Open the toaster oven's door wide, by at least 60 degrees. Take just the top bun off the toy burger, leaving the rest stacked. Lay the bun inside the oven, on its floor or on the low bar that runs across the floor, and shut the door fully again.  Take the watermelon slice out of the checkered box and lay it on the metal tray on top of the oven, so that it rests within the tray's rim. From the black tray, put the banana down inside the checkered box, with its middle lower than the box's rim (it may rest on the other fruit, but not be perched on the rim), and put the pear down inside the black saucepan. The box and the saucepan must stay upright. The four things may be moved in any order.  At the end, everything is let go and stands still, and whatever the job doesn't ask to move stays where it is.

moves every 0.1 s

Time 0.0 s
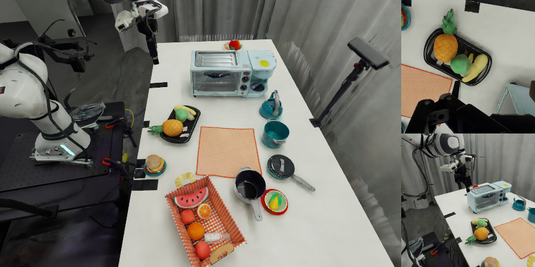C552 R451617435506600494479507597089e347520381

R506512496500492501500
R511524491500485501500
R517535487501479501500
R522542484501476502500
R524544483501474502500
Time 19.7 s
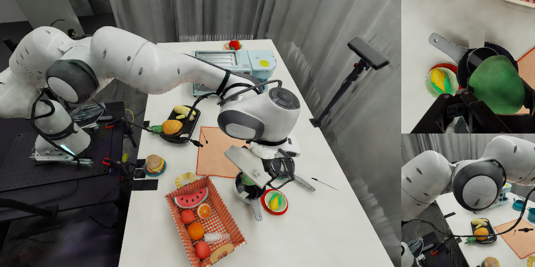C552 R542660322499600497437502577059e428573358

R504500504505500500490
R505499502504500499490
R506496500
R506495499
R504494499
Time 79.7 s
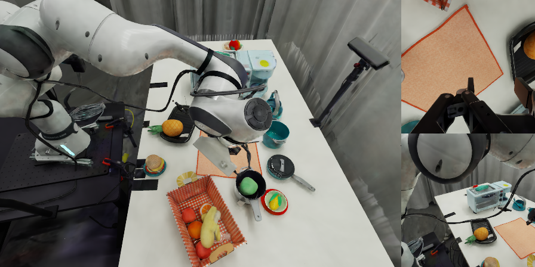C552 R512651355481588544427458554057e415551355

R500495542507510508500
R499496543507510508500
R499496546508511509500
R498495551509513509500
R497496542508510508500
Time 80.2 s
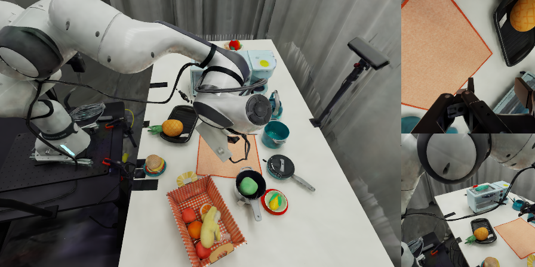C552 R514650370481582553438448558057e416552357

R496496543507510508500
R497496545508511509500
R498496550508513509500
R498497541506511508500
R498498542506511508500
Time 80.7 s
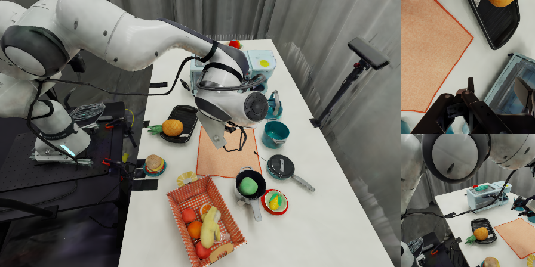C552 R514649386481576563449438560057e417552360

R500498544507512507500
R501498549507514508500
R500500540506511507500
R499499541505511507495
R500499544506512507495
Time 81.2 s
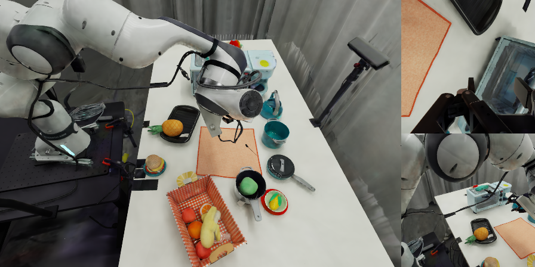C552 R516648401484569571461430559054e417552362

R500498549507514508500
R498499540505511507500
R498499540505512508500
R498498542506512508500
R499497547507514508500
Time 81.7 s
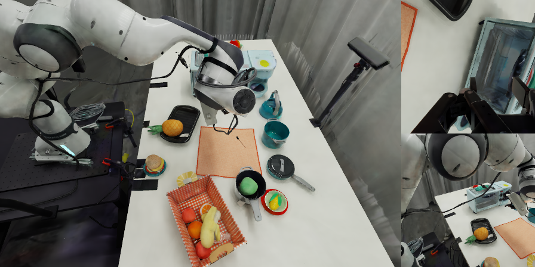C552 R518647416489561578474422557052e418551364

R497498538505511507500
R497498539505511508500
R497497542505512508500
R498497547506514509500
R497499538504511508500
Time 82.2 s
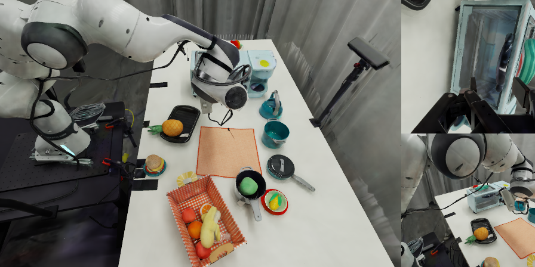C552 R519646432495553584487416553052e418551368

R495502539504510507500
R496504540504510507500
R497505542504510507500
R496506534503508506500
R496510530501506505500
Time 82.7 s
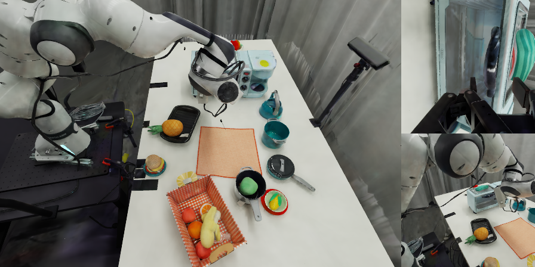C552 R519646446500549587496413549052e419552371

R496513525501504504500
R497514523500503504500
R497513521500503503500
R498512518500503503500
R499509516500503503500
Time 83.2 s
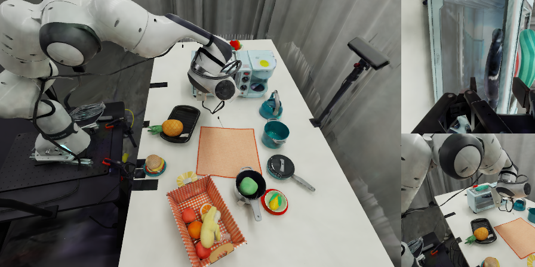C552 R519650453501548587498413548052e420553374

R500508514500502503500
R500506512500502502500
R501506512500502502500
R501506512500502502500
R501506512500502502500
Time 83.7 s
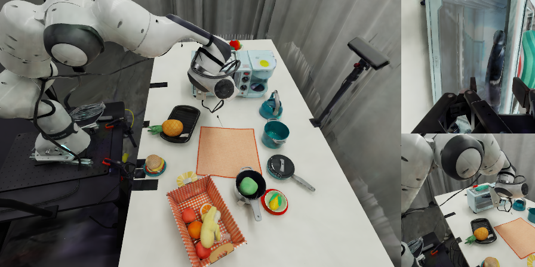C552 R518652456501549587498413549052e421554375

R501505510501502502500
R502504508501503502500
R502504506500503502500
R501503505
R501503505
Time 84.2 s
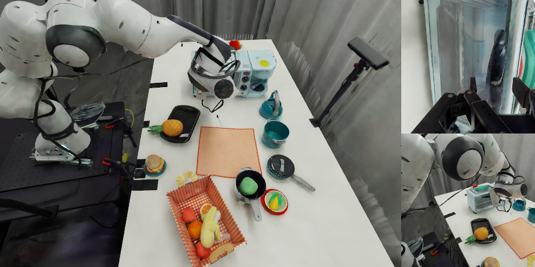C552 R519652457501548588499412548052e421555375

R500503505
R500503505
R499503503
R499502500
R500501498
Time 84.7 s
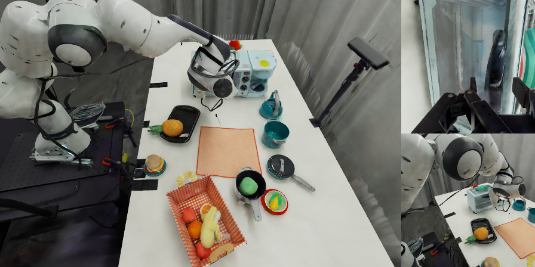C552 R519653459502548588501412548052e421555376

R500500497
R500500497
hold
hold
R499498501
R499498501
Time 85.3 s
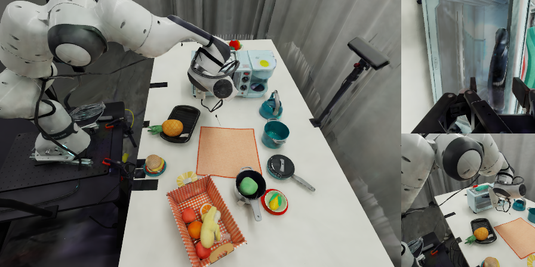C552 R519653458502549587501413549052e422555376

R499498500
R499498500
R499499499
R499499499
R498499500501499500460
R498499500501499500460
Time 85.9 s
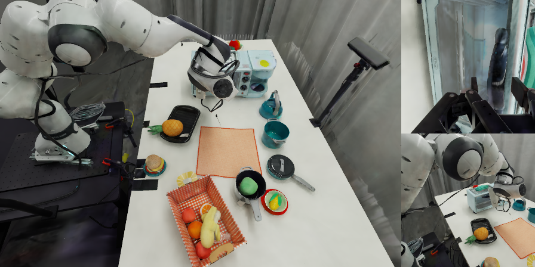C552 R519653458502549587501413549044e422555376

R498498500501499500460
R498498500501499500461
R499499500501499500471
R499499500500499500477
R499499500500499500477
R499499500500499500477
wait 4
R498502491501500500490
R497506481502500500490
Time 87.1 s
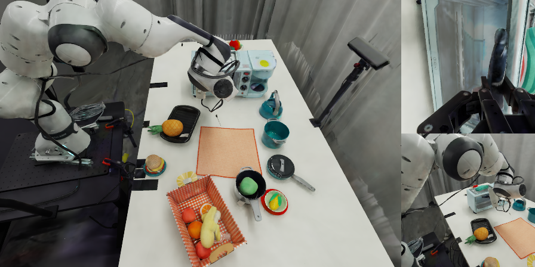C552 R519653458502548588501412548024e422555376

R497510472505500500490
R497514464508500500490
R497519459511501500490
R497523458512501500490
R497525462512501500490
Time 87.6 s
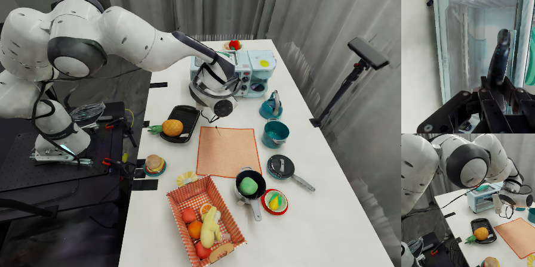C552 R519657448501539592502408539024e424559369

R498525467511501499490
R498524473510501499490
R498524477508500498490
R499518482503500498540
R499513487499500498540
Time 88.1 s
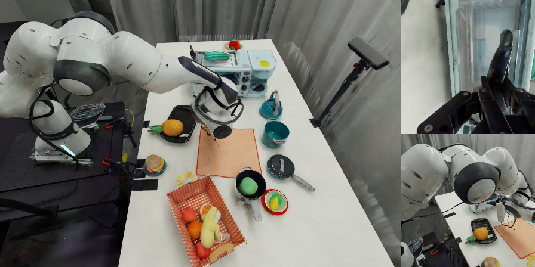C552 R518663440501528596502404528029e427567363

R499515491492500498540
R499517496487500499539
R499528498480500500529
R500539497475501500519
R499548496472502501509
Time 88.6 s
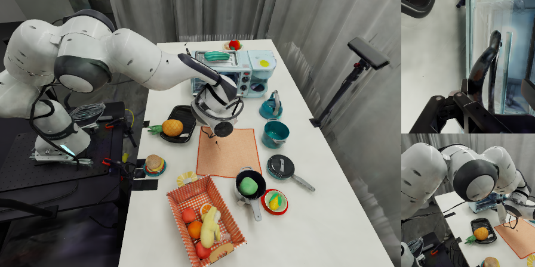C552 R518670437500541591500409541072e427566366

R498550494473502501500
R498542494478502501500
R498537495481502501500
R498533495483502500500
R499531496484502500500
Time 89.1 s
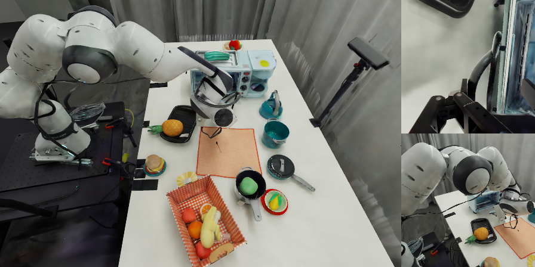C552 R518682437500560580500420560072e428566373

R499529496485502500500
R500525497487503500500
R500519494487503500500
R500515490486503500500
R500511487485502500500
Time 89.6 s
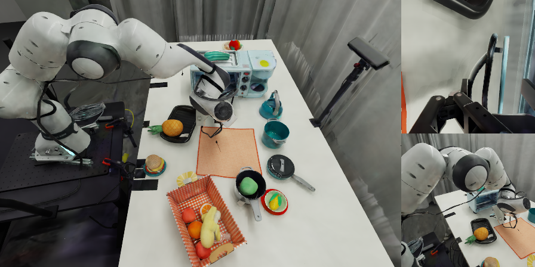C552 R518688436499569573501427569072e428566377

R500508486484502499500
R500505486485502499500
R500504490488503499500
R498505492491503499500
R498506494493502498500
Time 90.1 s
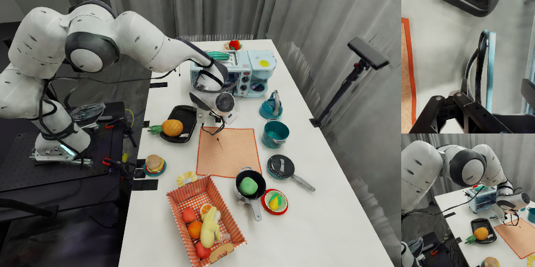C552 R518687433499575566501434575072e427564380

R497508494494502498500
R498508494494502498500
R498508494494502499500
R498505496495502499500
R500502498497502499500
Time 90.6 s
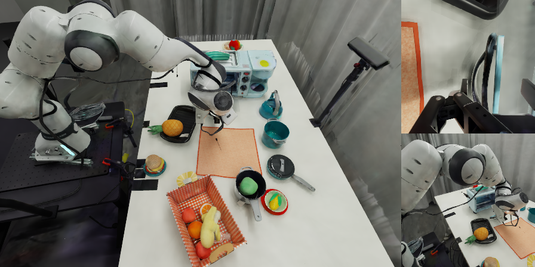C552 R517689432500578562502438578072e426563381

hold
hold
hold
hold
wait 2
R500480491
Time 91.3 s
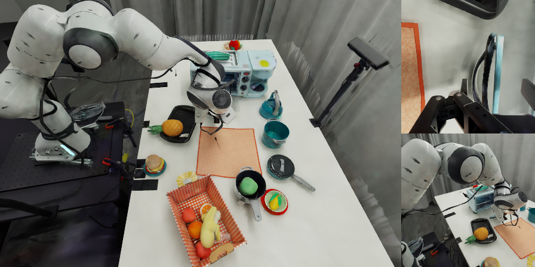C552 R518689432501579561502439579072e425561381

R498458482501501501500
R491445467501504507500
R482438455501506512500
R473449452501507516500
R468462454501507517500
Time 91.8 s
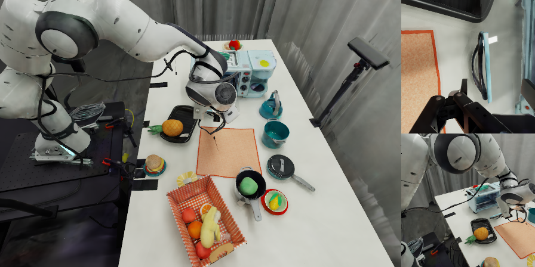C552 R516672418499579561513440579072e419552377

R465474459502507517500
R473486475502505512500
R472491478502505512500
R468493478501506514500
R468493477501506514500
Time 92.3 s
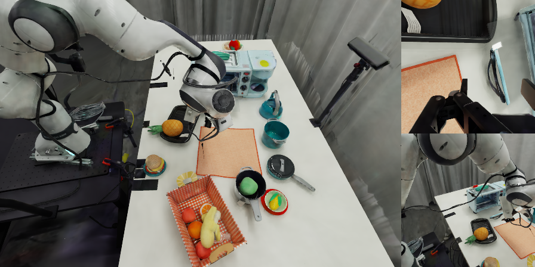C552 R507668406492579561530444577072e415546372

R465492473501507515506
R463491470502508516506
R462491470502508516505
R461492469502508516500
R461492469502509516500
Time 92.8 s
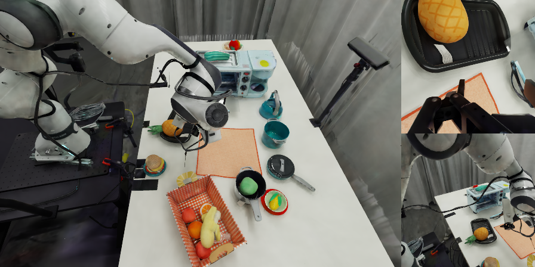C552 R494668394484577562549451573078e411543369

R462492471502509516500
R462492471502509517505
R462492471502508517505
R463492471503508516500
R464492471503509516500
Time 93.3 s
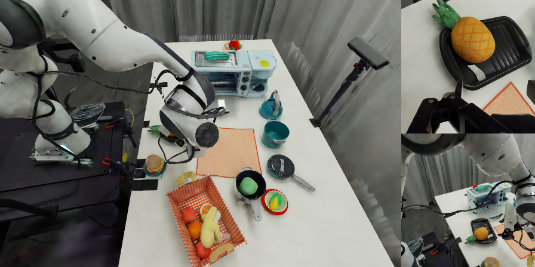C552 R480668381476573565566463566084e409541365

R464491470502509516500
R464491471502509516500
R465491471502509516505
R465492471502509516505
R467493471503509515500
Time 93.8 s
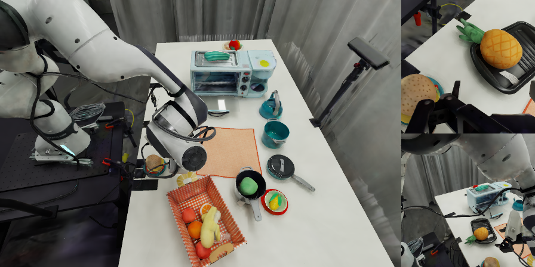C552 R467667369470567568579478557089e407541361

R468497470503508514500
R469500469503508514500
R471504470502507513500
R480504478502505510500
R484506481503504509500
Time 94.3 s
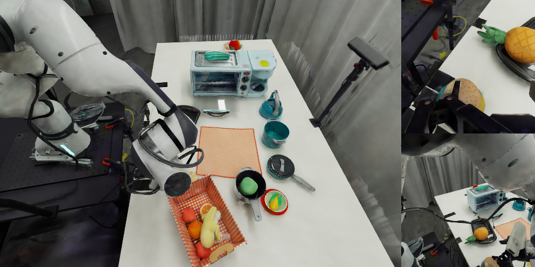C552 R455669357468563571587491548089e406541356

R488506485503503508500
R490506485503503507500
R492505485503503506500
R494504486503502505500
R497502488503501505500
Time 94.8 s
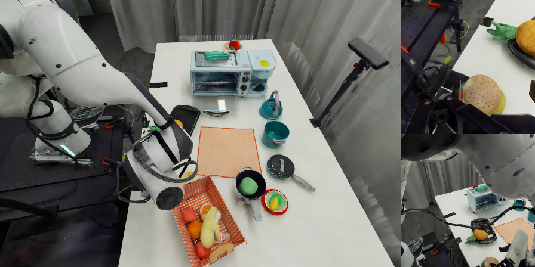C552 R449672352467561572589496545089e407543353

R499501490503501504500
R500501490503501504500
R501501490503501504500
R500501489503501504500
R502500491503500503500
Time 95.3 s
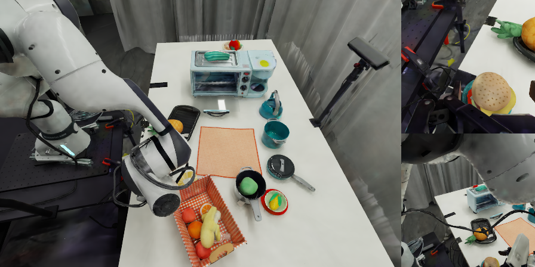C552 R447673350466559573590500543089e408544352

R504499493502500502500
R506498495
R506498496
R506498496
R506498496
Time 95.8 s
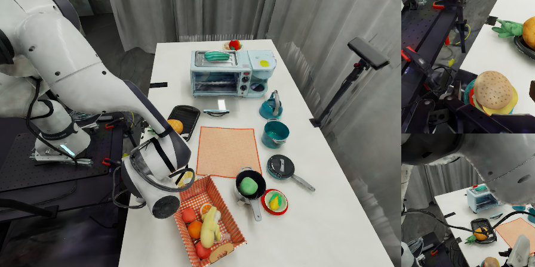C552 R447673349466559573590500543089e408545352

R505498496
R504500497
R503501499
hold
hold
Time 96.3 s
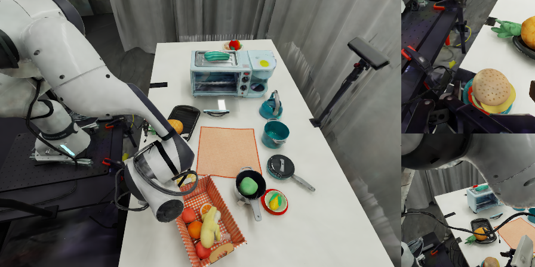C552 R448673348464558574590501543089e409547351

hold
R500499501
R500498501
R500498501
R500498501
R500498501
R500498501
R500498501
R499508507
R497516511
R496522515
R498522513
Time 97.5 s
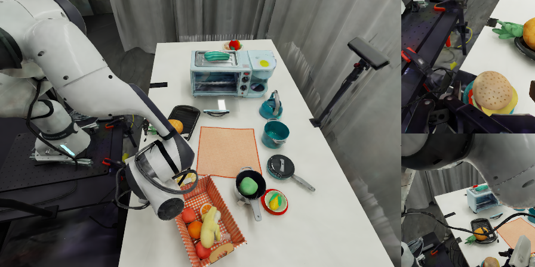C552 R447674350463557574590502544089e410547351

R498524511
R499523510
R499522509
R500521508500501497500
R500520508500501497500
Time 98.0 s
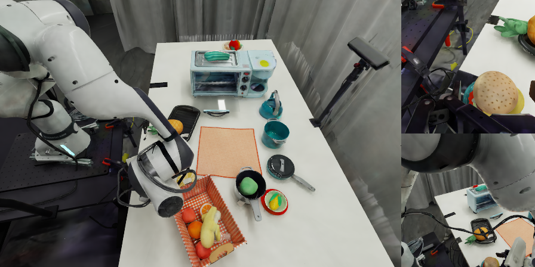C552 R446679353463556574590502544089e412549352

R501519508500501497500
R501519508
R501518508
R501516507
R501514505
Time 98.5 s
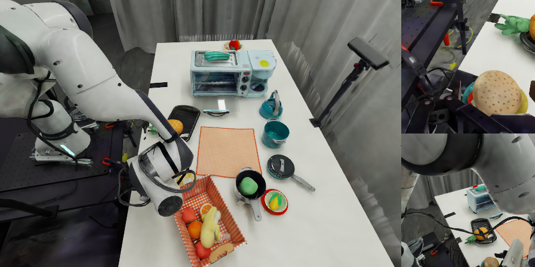C552 R445682354463556574590502544089e413550352

R502512504
R502511503500501497500
R503510503500501497500
R501509503
R501506502
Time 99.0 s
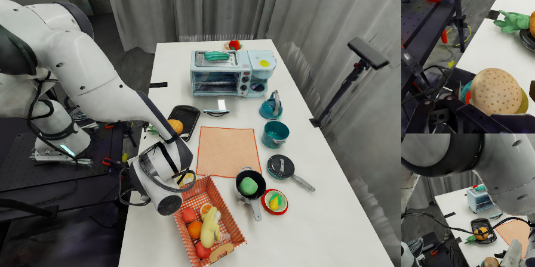C552 R445684355464557574590501543089e413550352

R500503500
hold
R501498499
R501498499
hold
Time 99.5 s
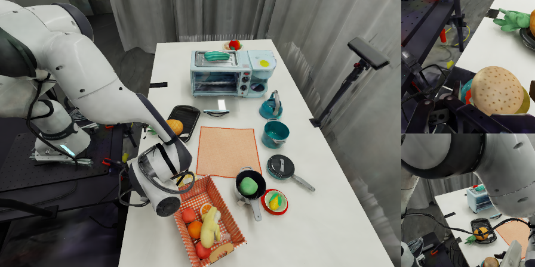C552 R445685355465557574590500543089e413551351

hold
hold
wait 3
R500498500499500500460
R500498500499500500460
R500499500499500500460
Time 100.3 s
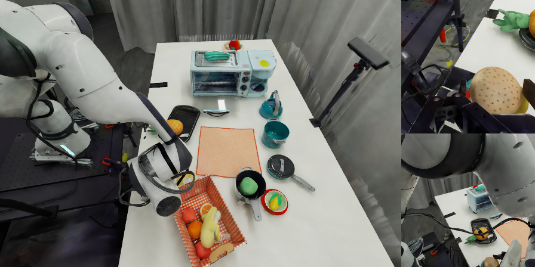C552 R446685355465557574590499543070e413551351

R500499500500500500460
R499500500500500501460
R498501500500500501460
R498501500500500501460
R498501500500500501460
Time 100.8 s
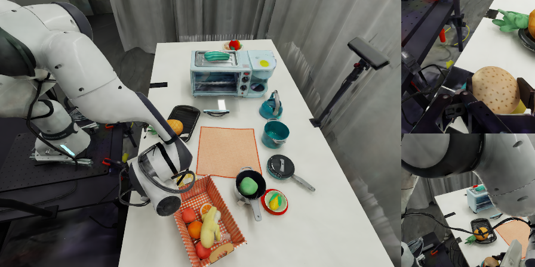C552 R446684355465557574590499543061e413550351

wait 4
R499492500
R499483500
R499462500
R499443500
R504437507
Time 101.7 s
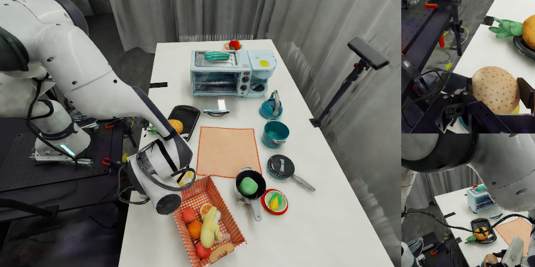C552 R447677356466556575591499541061e410547352

R508439514500501500490
R515457524500502501490
R520474533501503501490
R522488535502504501490
R525496538503505501490
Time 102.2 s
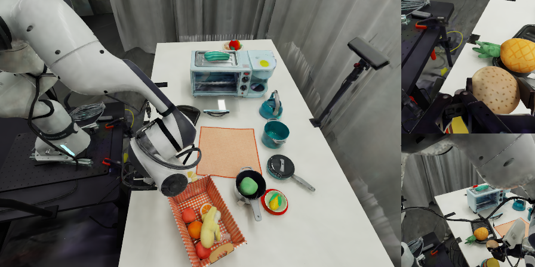C552 R454664364468556576592500539061e405540357

R528499537502506501490
R531501535502506500490
R534503534501507500490
R536505535502507500490
R537505533502507500490
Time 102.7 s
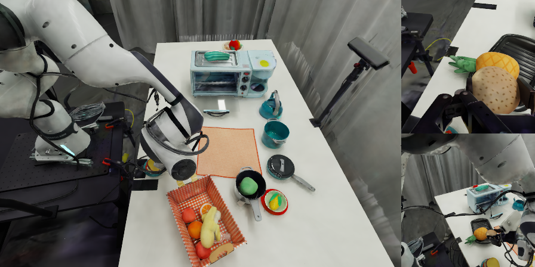C552 R464663379474554580595500532061e407541360

R538506533502506500490
R540506533501506500490
R540506533501506500490
R541506534501506500490
R541505534502506500490
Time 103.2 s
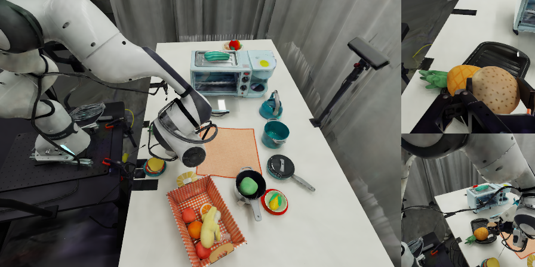C552 R475664392479552583597500525061e410543363

R541505533502506500490
R541506533502507500490
R542506534502507500490
R541506534502506500490
R542506535502506500490
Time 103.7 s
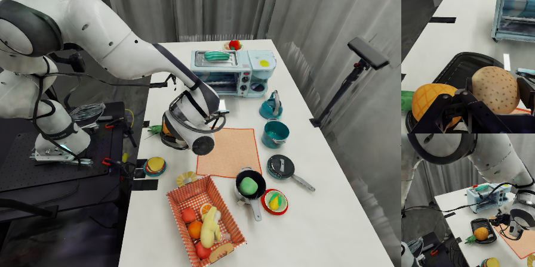C552 R487665405485550585599500517061e414546366

R542505535502506500490
R542505534502507500490
R542505535502507500490
R542506535502507500490
R541506534502506500490
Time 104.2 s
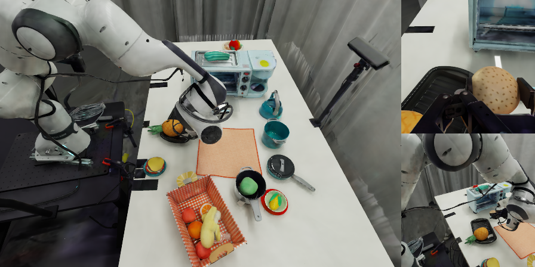C552 R499665419492549587600500510061e418551370

R540506536502506499490
R540506538502506499490
R535506533502505499490
R532507535502505500490
R531508538502505500490
